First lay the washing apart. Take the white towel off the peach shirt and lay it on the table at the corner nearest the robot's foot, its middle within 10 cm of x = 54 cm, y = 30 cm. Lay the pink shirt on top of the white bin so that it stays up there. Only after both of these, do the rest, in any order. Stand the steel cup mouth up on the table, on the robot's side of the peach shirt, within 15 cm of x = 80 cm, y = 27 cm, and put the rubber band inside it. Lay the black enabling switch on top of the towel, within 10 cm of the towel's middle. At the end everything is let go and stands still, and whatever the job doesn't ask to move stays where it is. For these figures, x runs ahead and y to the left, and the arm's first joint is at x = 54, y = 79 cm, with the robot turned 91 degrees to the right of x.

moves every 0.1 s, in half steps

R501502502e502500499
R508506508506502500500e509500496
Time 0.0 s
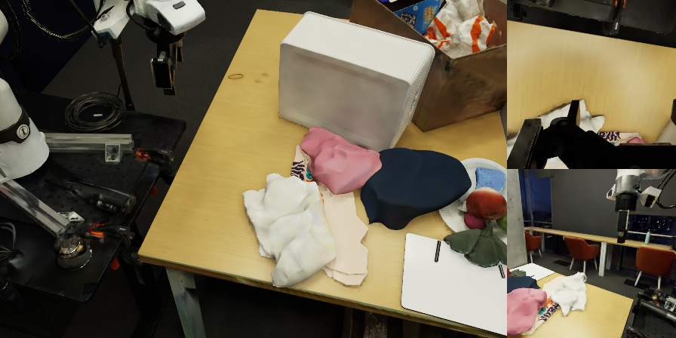C547 R462630431497599517506483598089e350534441

R518516517513506499500e520500493
R532524529521510499500e535500486
R546534537530514498500e550502482
R560544541536520497500e565504480
R572550540538524496500e580506478
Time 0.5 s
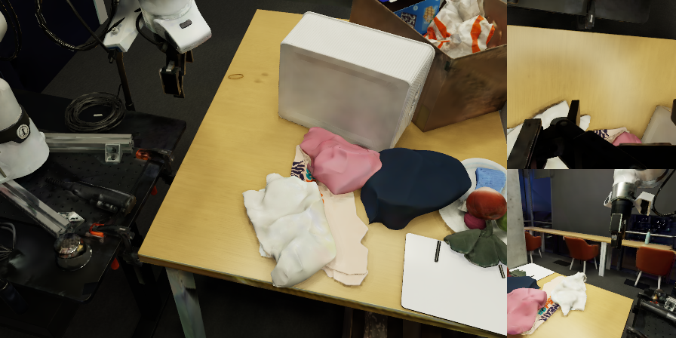C547 R468636437500595532515468594089e356534439

R583558537540528496500e592510479
R593566531540532496500e603516480
R600574520540538498500e612522484
R606582507538544498500e617528488
R608592491533548499500e622536493
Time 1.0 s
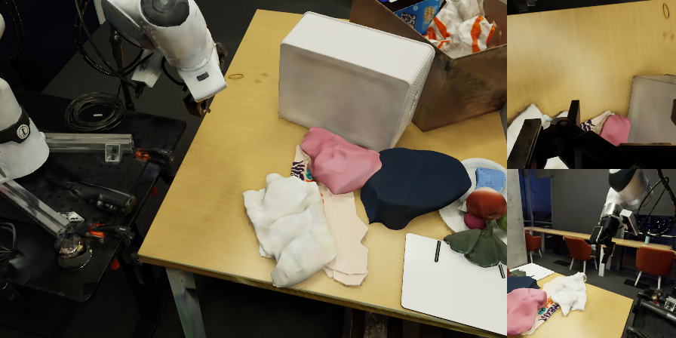C547 R483648443513583554536445575089e373537436

R606602474527552499500e622542499
R602612457521556499500e622548509
R596620441515558500500e620556515
R588626424508560500500e616560523
R578628409502560501500e611566527
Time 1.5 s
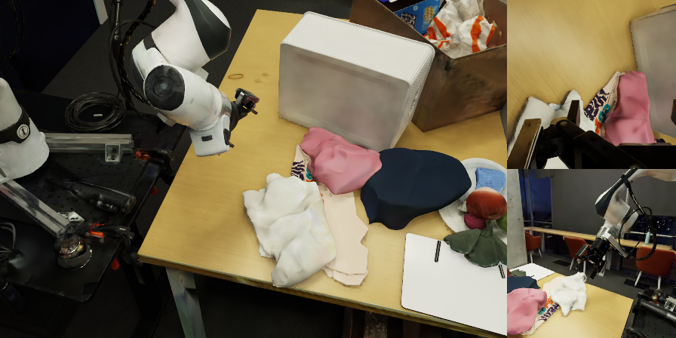C547 R499669434535575556560436547089e393545438

R565626395496560501500e603570533
R553622388490558499500e596572538
R541614383485554500500e586572541
R529602382482550499500e577572543
R521590381479546501500e569570543
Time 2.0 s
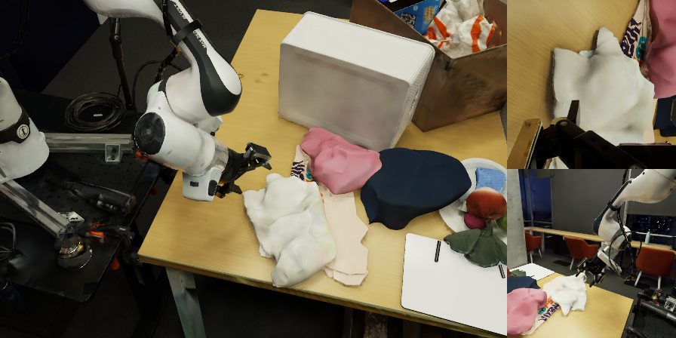C547 R505690413552577536575438524089e409557443

R515576388477542500500e559566543
R509562397478538498500e551562541
R506550408480532499500e542556536
R504538422482524499500e533548532
R504526439484518500500e524538525
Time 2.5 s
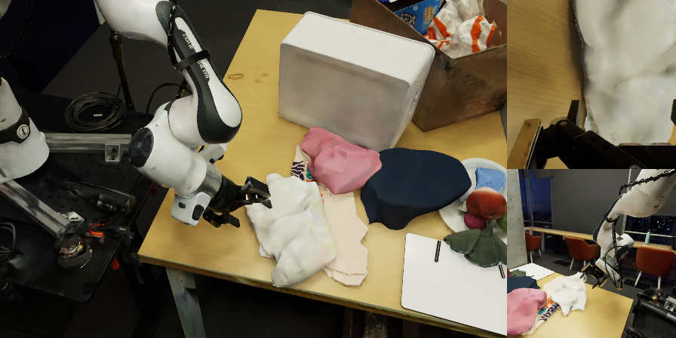C547 R506701397558580516579440512089e417566449

R505516456486512498500e518526519
R505506472490506497500e509516513
R504500485492504498500
R503498488494502498500
R504496493
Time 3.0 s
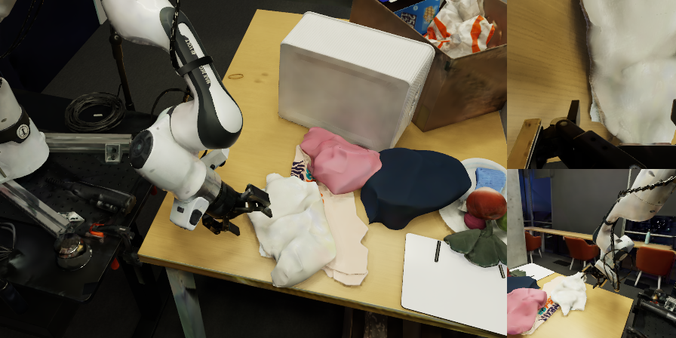C547 R506703393559580511579440511089e419569451

R504496493
R502498492
R502498494
hold
hold
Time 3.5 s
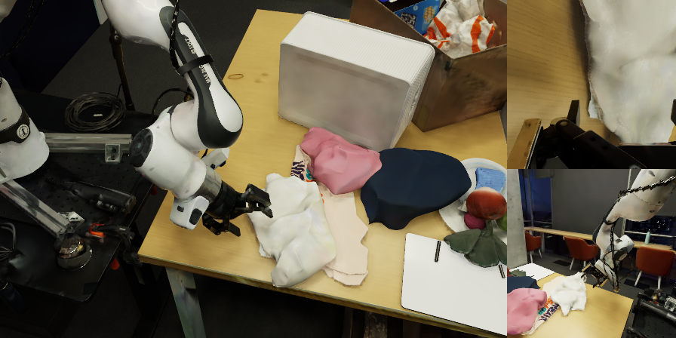C547 R506702392559580509579440512089e419569451

hold
hold
hold
R502506501500500500466
R504512501500500500466
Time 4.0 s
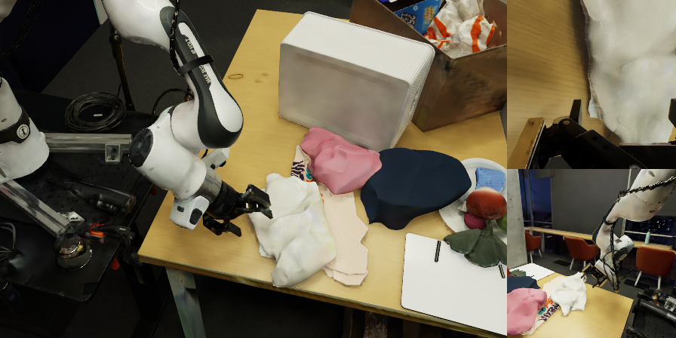C547 R506702392559580509579440512080e419569452

R504516501500500500470
R503520503500500500480
R505522505500500500489
R505520505
R507520506
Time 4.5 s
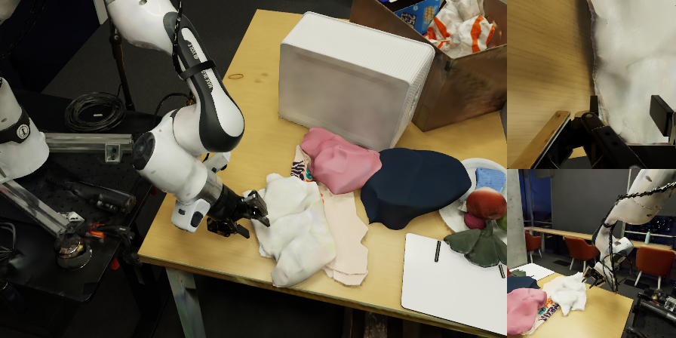C547 R507705392559580508579440512055e420572452

R507520506
R507520506
R507520506
R505522505
R505520505
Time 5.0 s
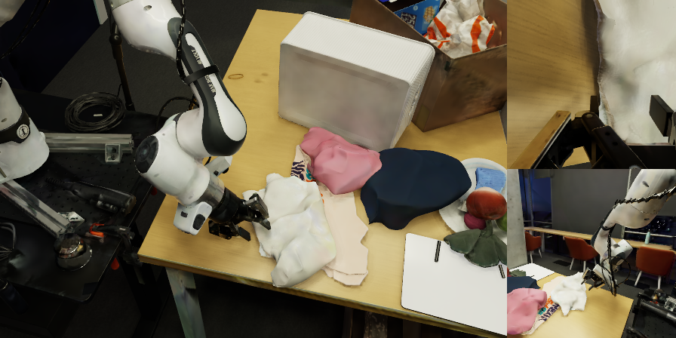C547 R507708392559580507579441513055e422574453

R505522505
R505522503
R505520503
R503520503
R503522503
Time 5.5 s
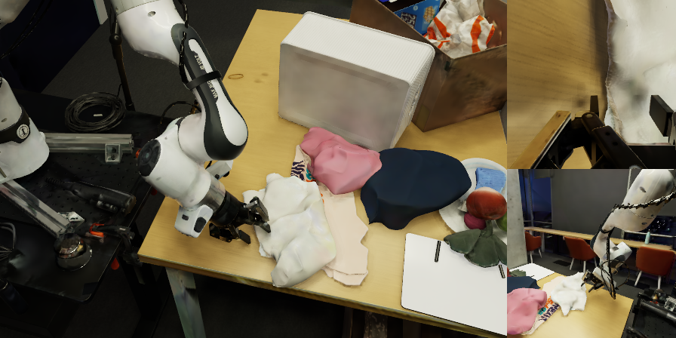C547 R507712392559581506580441513055e423577454

R503520503
R505522503505498497500
R505522503505498497500
R505520505505498497500
R500500500500500500500
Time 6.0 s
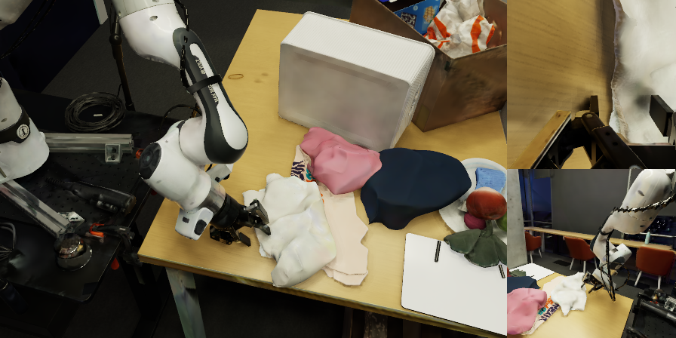C547 R507713392559581506580441513055e424578454

hold
hold
hold
R498500499500500500460
R498500499500500500460
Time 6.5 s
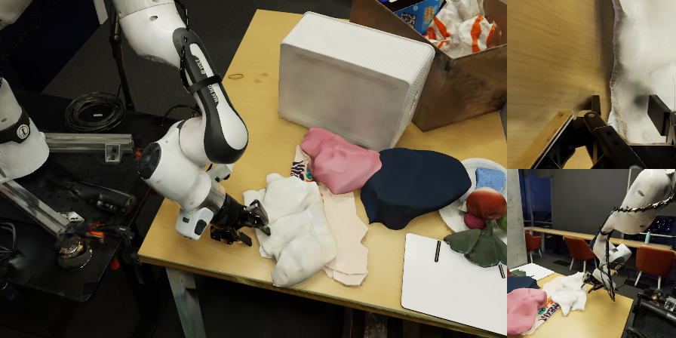C547 R508713391559580506579441513046e424579454

R498502501500500500460
R495504503501500502460
R491508504501500502468
R492508506501500502478
R494508509502500501488
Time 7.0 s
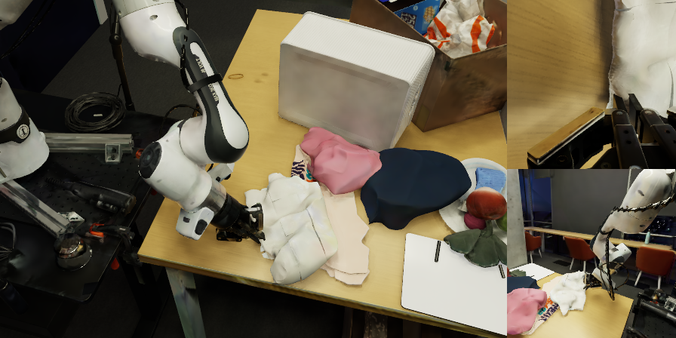C547 R508713391559580505579441513009e424578454

R494508509502500501491
R494506509502500501491
R494506509502500501491
R494506507
R497504505
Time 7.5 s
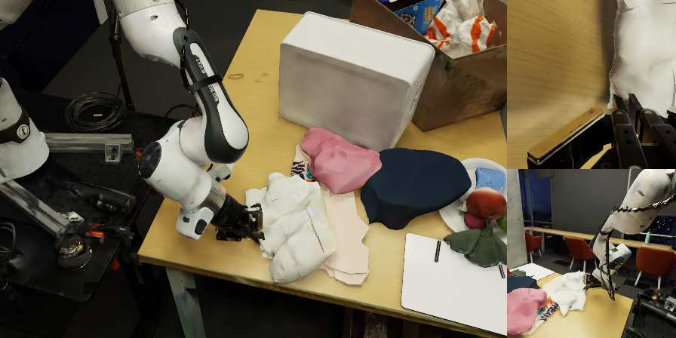C547 R508713391559581505580441513009e424578454

R497504505
R497502503
R497502503
R497502503
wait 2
R490464499
R480426499
R470390496
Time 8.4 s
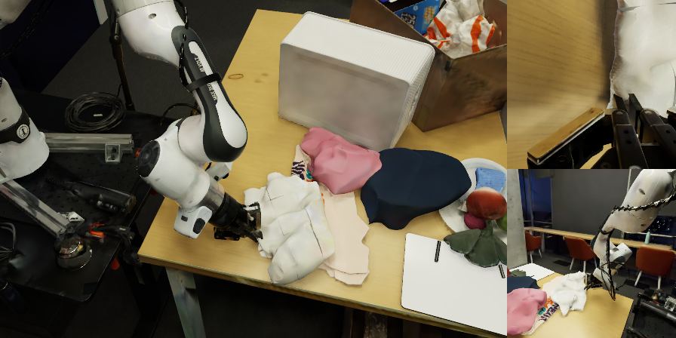C547 R506711391558581505580442514009e422576454

R466358495
R467348500504504499491
R466348503506506502491
R463370513507512506491
R460390518508516510491
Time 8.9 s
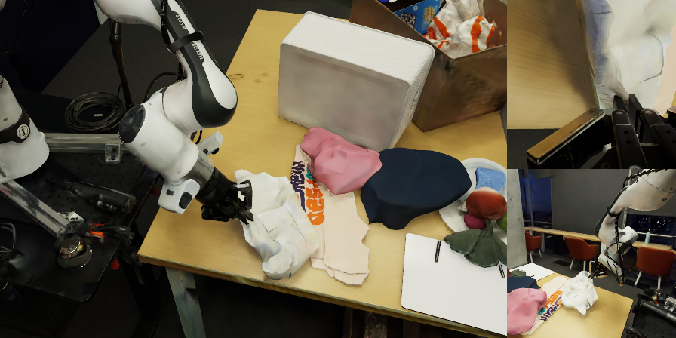C547 R500692391555583503582445513009e412561454

R459420529508522517491
R458442534508528523491
R459466539507534527491
R459480539506538531491
R455494536504538530491
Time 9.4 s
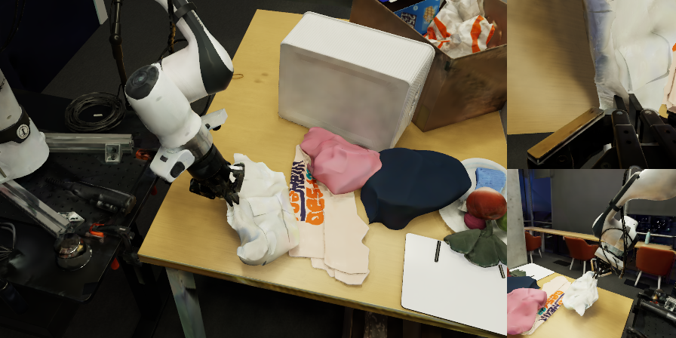C547 R492687399539592499592461498009e404554458

R453502531503536528491
R447512521503532521491
R441522511502526517491
R435532502501520511491
R433536497498516506491
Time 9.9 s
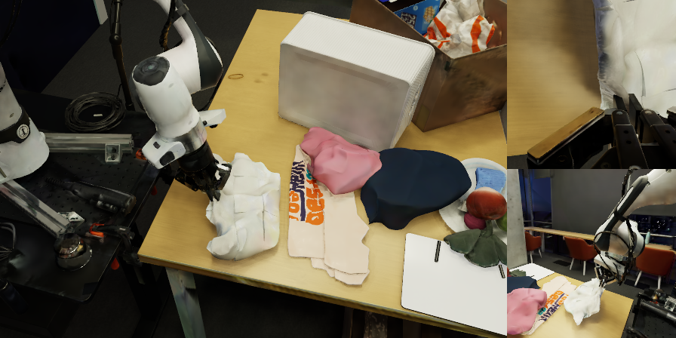C547 R480694405525597497595475484009e402554464

R453524492499512502491
R456526495499508498491
R456530495499504496491
R465524493
R459528491
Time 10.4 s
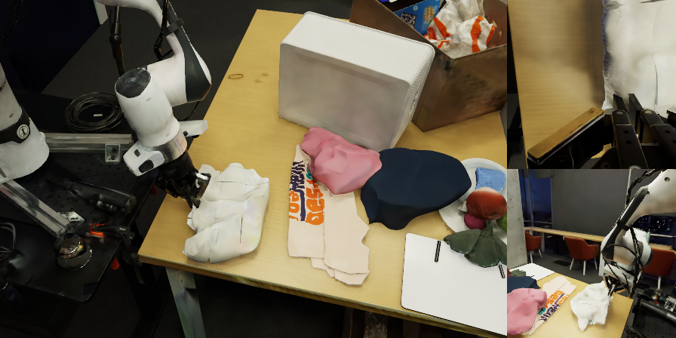C547 R468703407523597496595477481009e403555465

R463526490
R465526491
R478516490
R485514488
R482514489
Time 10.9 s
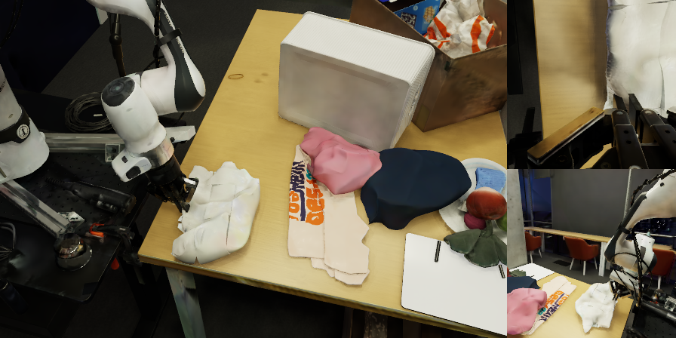C547 R461707408525597496595475481009e404556465

R478520490
R475522491
R475522491
R473524491
R471526492
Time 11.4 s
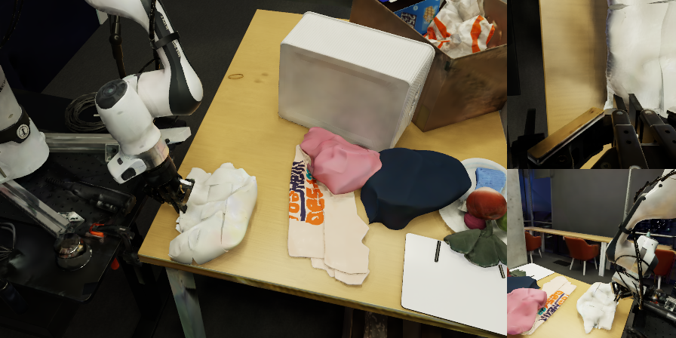C547 R460708408527596495594472481009e404557465

R467530491
R465530493
R467530493500502506540
R469528492500502506540
R473528491500502506539
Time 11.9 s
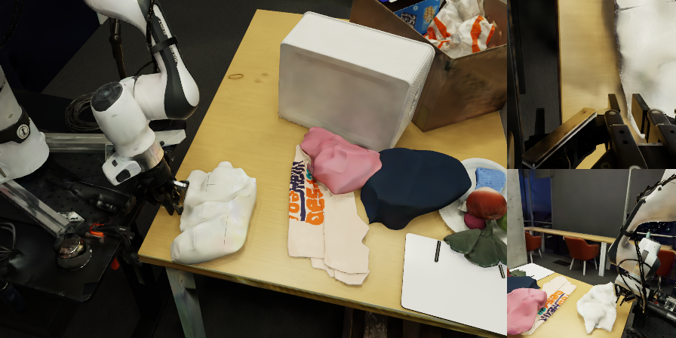C547 R455711408525597495595475481025e405558465

R497514489501502502530
R511502490501502498521
R515496491501502496512
R519492493
R518492494
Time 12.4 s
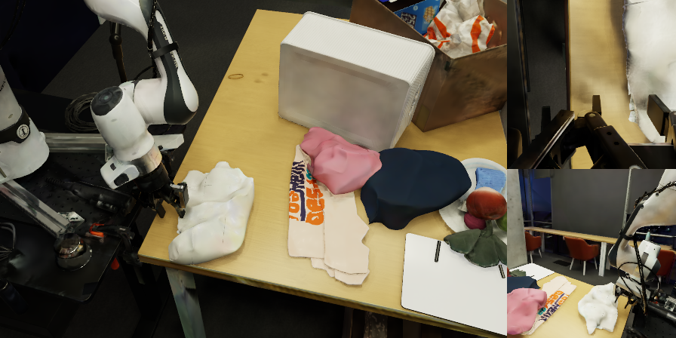C547 R454713407524597495595476481050e407560466

R513492497
R507494498
R502496501
hold
hold
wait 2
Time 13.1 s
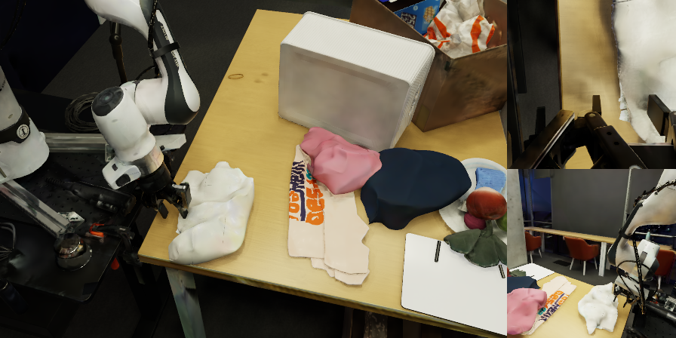C547 R456713407525597495595474480050e407560466

hold
hold
hold
R497498503
R497498503
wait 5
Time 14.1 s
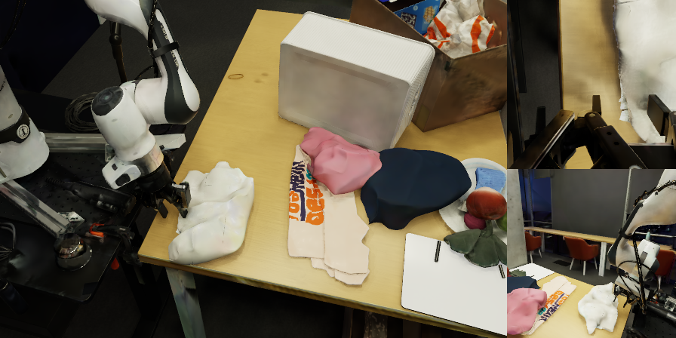C547 R455713407525597495595474481050e406559466

hold
hold
hold
hold
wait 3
R498454501
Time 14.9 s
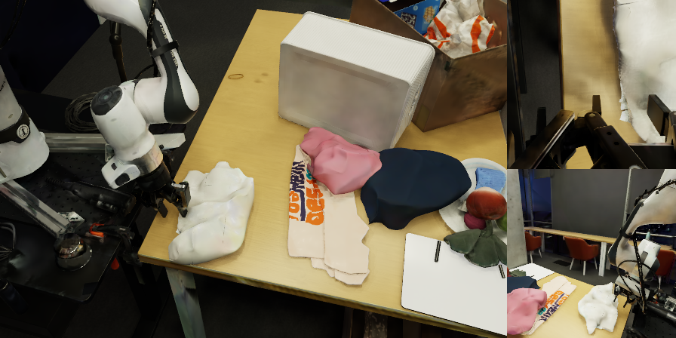C547 R455712407525597495595474481050e405558465

R497410503
R511382511501496496500
R529370524505492489500
R549390534508488484510
R563414535508486484510
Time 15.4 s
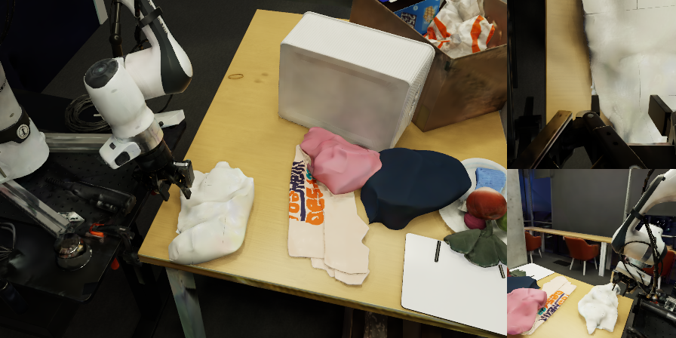C547 R460695409529596497595471488057e393546457

R561440527506486487507
R571462521504484486500
R584476518502482486500
R601484518500478485500
R589492509499484487500
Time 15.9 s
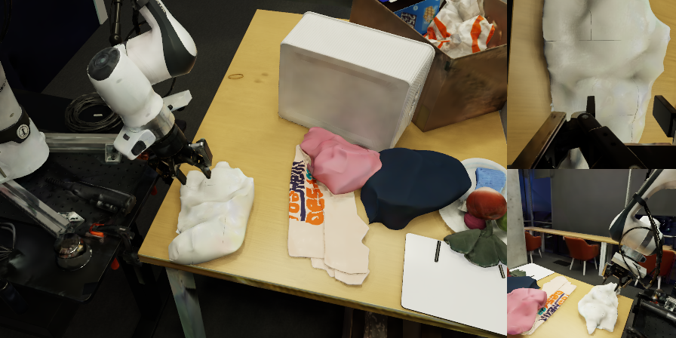C547 R472687415538592506592462497060e388543453

R592500506497482487500
R596506505497480487500
R606508507497478487500
R592510504496482491500
R594512504496482491500
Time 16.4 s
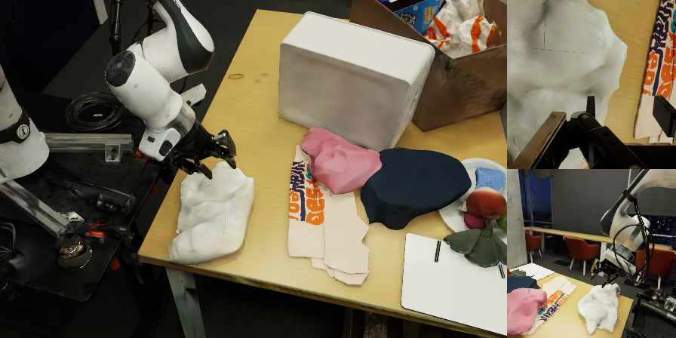C547 R487684418546588512588453508060e393546454

R597514509497480489500
R607514512497478487500
R591518508497482489500
R593520508499482489500
R596522511499480489500
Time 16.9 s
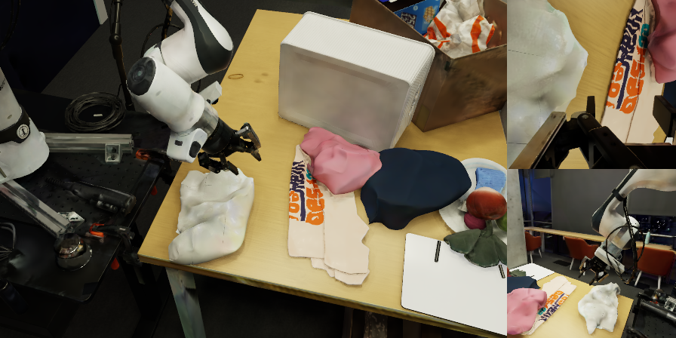C547 R502681421553583519581444518060e399550456

R606520516499476487500
R588524511498482491500
R590526511498480491500
R593528516499480489500
R600528520499478489500
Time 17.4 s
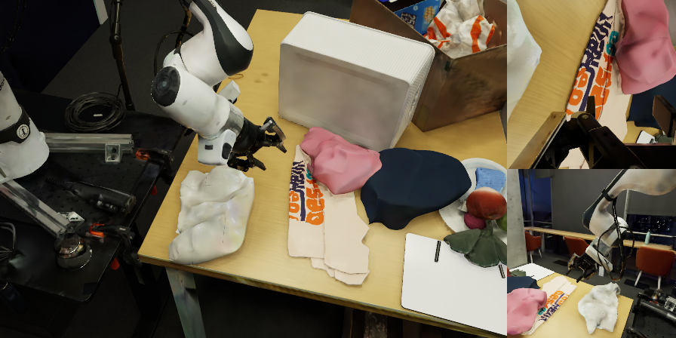C547 R517679424557577527572437528060e406556457

R587532517500482492500
R581536515500482494500
R571538515500484494500
R565538513499486496500
R555538512501488498500
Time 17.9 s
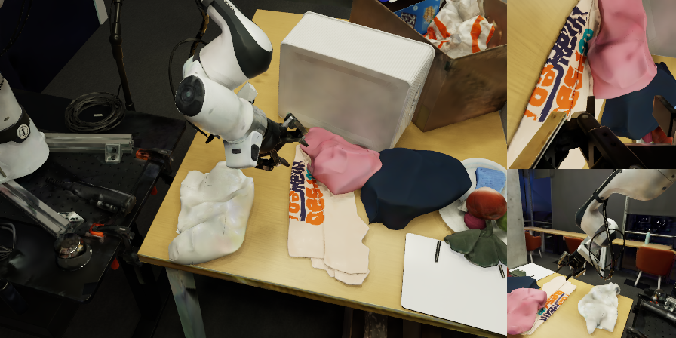C547 R530677426560573533564431534060e412561456

R546540512501490498500
R538540512500490500500
R534540513500492500500
R530540512501492502500
R527542513501494502500
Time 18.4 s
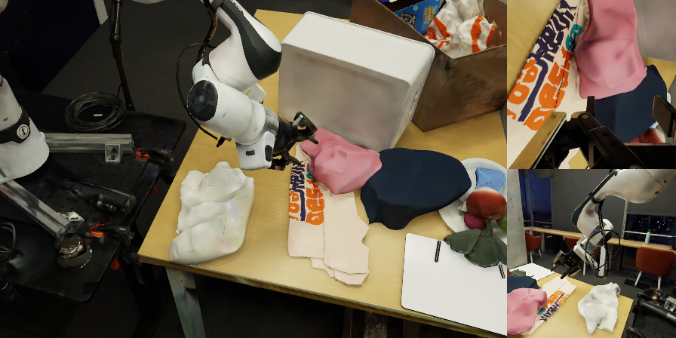C547 R535677427561571536560429537060e414564456

R527542513501494502500
R522544512501494502500
R516544510
R512544509
R508544510
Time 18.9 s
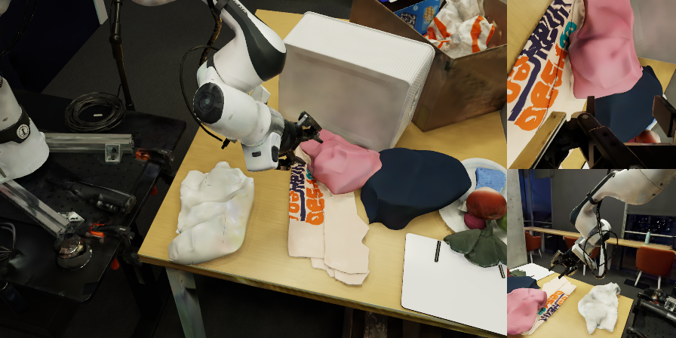C547 R538677427561570538559429538060e416566455

R508544510
R506540508
R505528503
R504514501
hold
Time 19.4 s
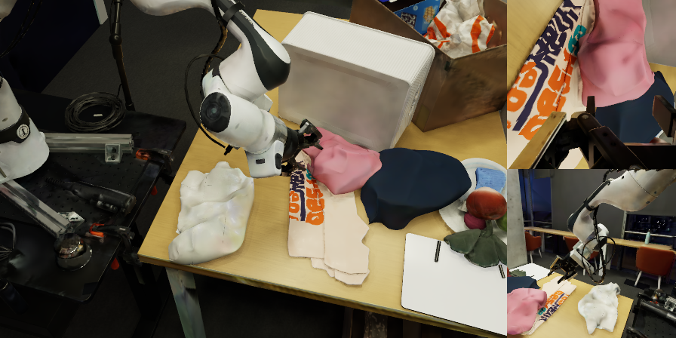C547 R539683428559571538559430539060e419570455

R500492500
R498490501
R496492501
R496494501
R496494501
R495494503
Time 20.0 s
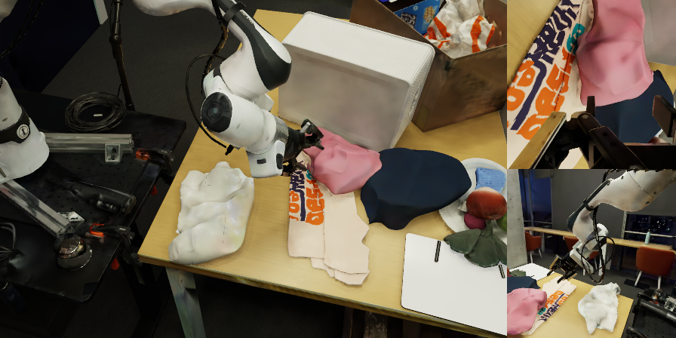C547 R539683428559571538559430539060e419570455

R496494501
R494496500
R494498500
R494500500
R494500500
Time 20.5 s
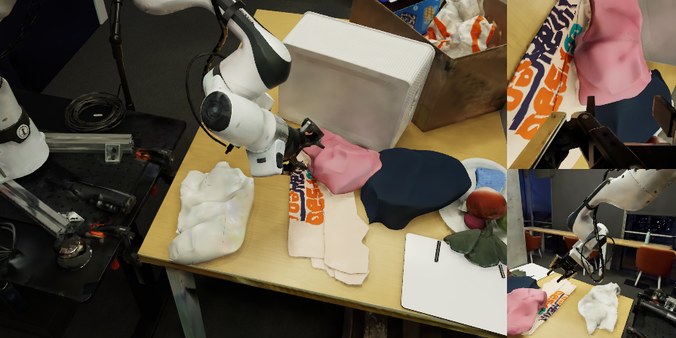C547 R539682428559571539560429538060e419570455

R494502500
R496500501
R496500501
hold
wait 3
R513526512
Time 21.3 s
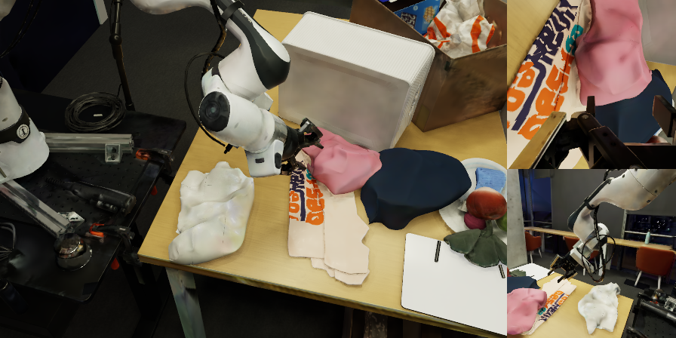C547 R539682428559571539560429538060e418570455

R525550521
R528552520
R539562517496502499500
R547564508
R551560503497504497500
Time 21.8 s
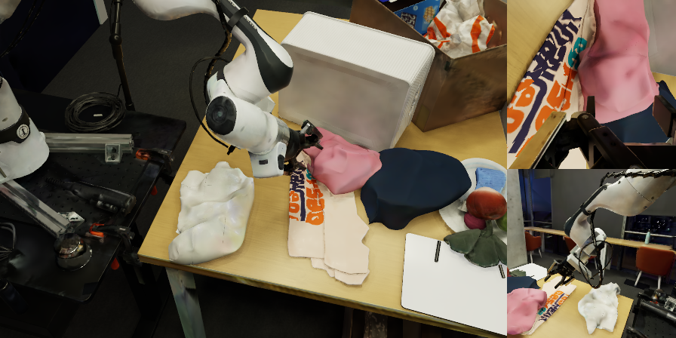C547 R540688434558571540560430538060e421573456

R549558501497504497500
R547552496497506497500
R545546493497506497500
R539538492497506497500
R537534491497506497500
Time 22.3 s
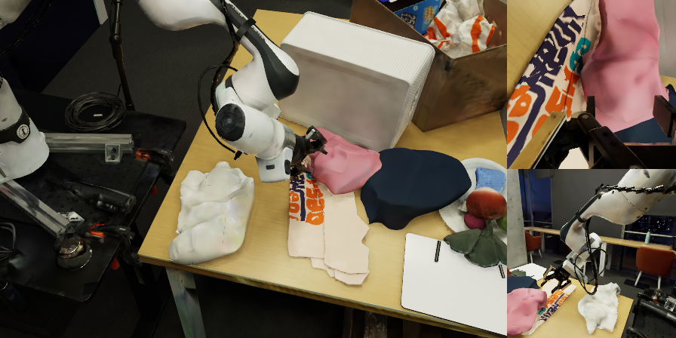C547 R543694436558571540560430539060e424579457

R535534493497506497500
R533532492499506498500
R533534494499506498500
R533534492499506498500
R531530492499506498460
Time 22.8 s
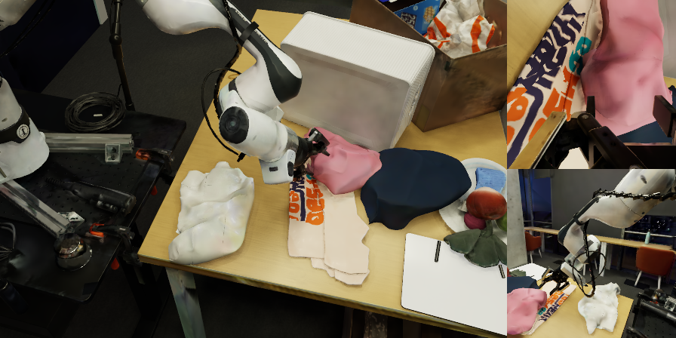C547 R545696437558571540560430539059e425582457

R527526491499506498460
R525524490498506499460
R523520490498506499460
R522520489498506499463
R522520489498506499472
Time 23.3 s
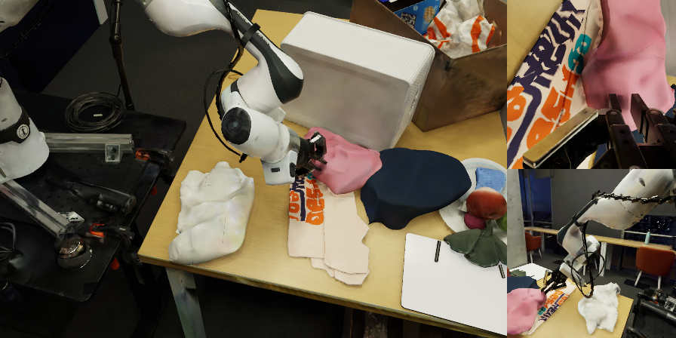C547 R547697436558571539560430539014e425583457

R517520490499506498482
R514514495501504498491
R509508496498502499491
R505502495498500499491
R501500496
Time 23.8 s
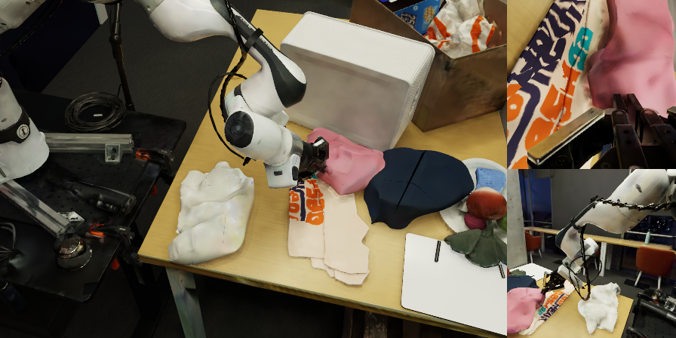C547 R549700436559571538560430538009e427586457

hold
hold
hold
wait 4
R495450497
R493402494
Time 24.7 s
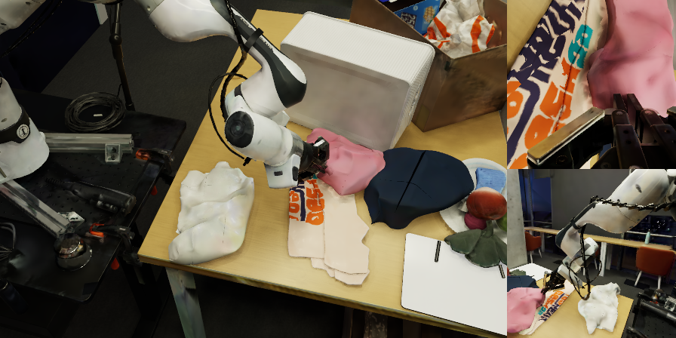C547 R549698435560571537560430538009e426585457

R491354496502502499491
R483324502
R475362510
R465366516506500500491
R459366516507502498491
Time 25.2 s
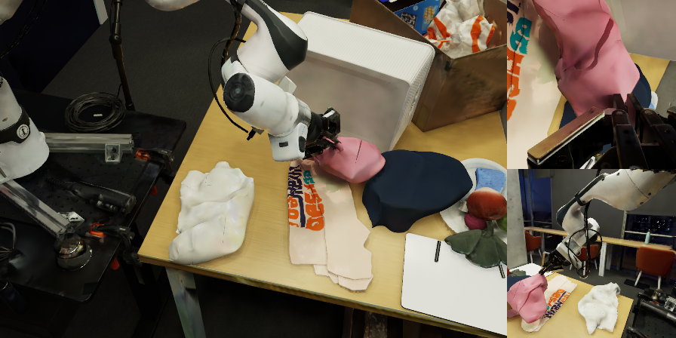C547 R552673432563569536558428537009e420572457

R456352517507502496491
R458336520508504494491
R456328524510504492491
R454328525510506492491
R452330526510506492491
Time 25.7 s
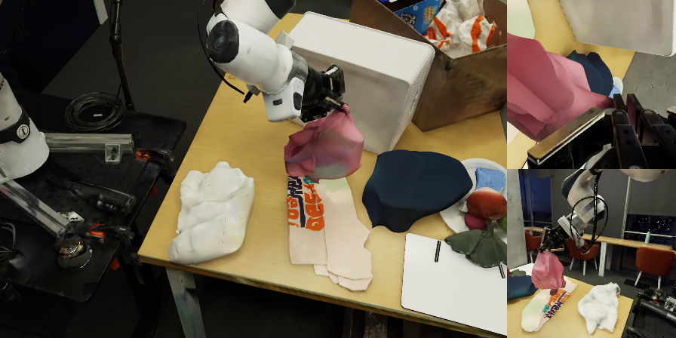C547 R551644432569564534555423532009e409558456

R452332526510504492491
R454334527512504493491
R456336526512504493491
R459342530512504493491
R463350538512504493491
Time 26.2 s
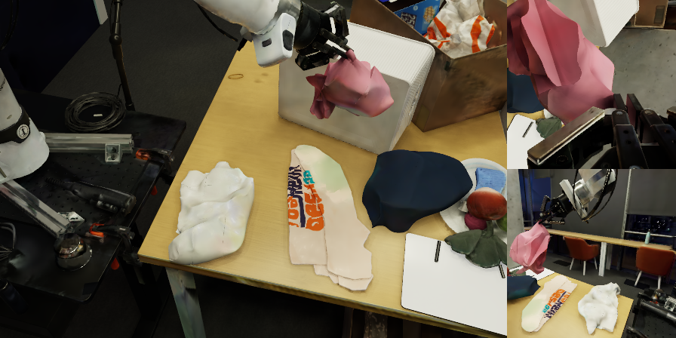C547 R549612434576557533551418526009e395547453

R472364559510502494491
R482378576509500496491
R496396600506498500491
R510406617
R519426615
